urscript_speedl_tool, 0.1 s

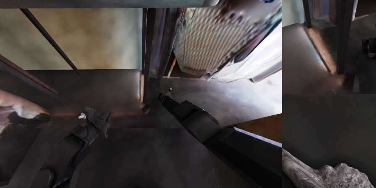R 236 744 378, 22 86 46, 90 0 -44, 99. L -132 373 128, 42 37 83, 89 0 -45, 0. Base. Camera 770, 0 86 50, 100 0 0

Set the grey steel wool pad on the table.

speedl(in_tool([0.005, 0.002, 0.001, 0.00, 0.03, 0.00]), a=5) # right
rq_move(0) # right
speedl(in_tool([0.000, 0.000, 0.000, 0.00, 0.00, 0.00]), a=5) # left
rq_move(255) # left
set_base([0.000, 0.000, 0.00])
